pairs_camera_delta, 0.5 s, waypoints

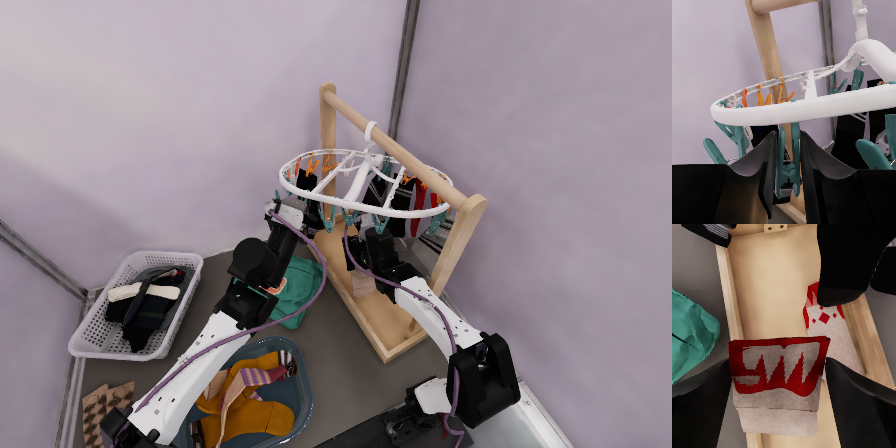R 72 84 885, -26 -30 92, 95 -24 19, 71. L -74 -47 652, 32 -87 37, 94 33 -4, 17. Camera 916, 0 -68 -73

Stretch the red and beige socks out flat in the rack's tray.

R: position x=+2 y=+5 z=+1 rotation rx=-1.0 ry=+0.1 rz=+0.5 grip=-5 | L: position x=+0 y=+0 z=+0 grip=-5
